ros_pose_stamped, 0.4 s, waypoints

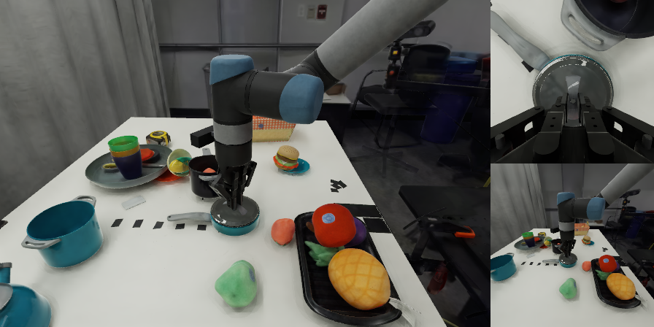R 596 -137 60, 0 0 -100, -60 -80 0, 12. Camera 547 338 427, 5 -87 -50, -100 -6 0
pose: {position: {x: 0.5963, y: -0.1372, z: 0.0599}, orientation: {x: 0.949, y: -0.317, z: -0.001, w: 0.000}}
gripper: {position: 0.0116}

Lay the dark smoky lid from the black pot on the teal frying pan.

pose: {position: {x: 0.5958, y: -0.1375, z: 0.0580}, orientation: {x: 0.948, y: -0.317, z: -0.003, w: 0.000}}
gripper: {position: 0.0051}
